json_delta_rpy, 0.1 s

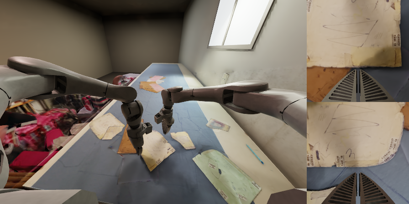R 400 -69 35, 0 0 -100, 85 53 0, 6. L 236 116 36, 0 0 -100, -82 -57 0, 6. Base. Camera -120 25 611, 87 0 -50, 0 -100 0

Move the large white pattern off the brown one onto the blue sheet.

{"right": {"position": {"x": 1.2, "y": -0.4, "z": -1.4}, "rotation": {"roll": 0.0, "pitch": -0.3, "yaw": -0.1}}, "left": {"position": {"x": -4.2, "y": 3.0, "z": -6.1}, "rotation": {"roll": 0.1, "pitch": 0.4, "yaw": 0.2}, "grip": 0.04}}
